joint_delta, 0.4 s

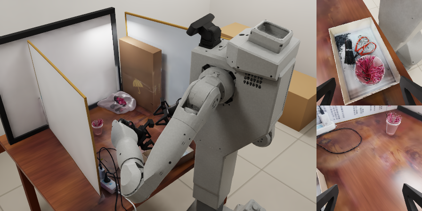R joints 26 1 6 124 24 -28 45, 415 -43 163, 65 60 -47, 68 -73 1, 88. L joints 8 57 -35 -116 7 -2 82, 306 146 174, -43 -60 -67, -81 59 -1, 89. Camera -518 1233 1337, 48 -67 -56, -81 -58 0

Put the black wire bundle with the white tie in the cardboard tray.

done
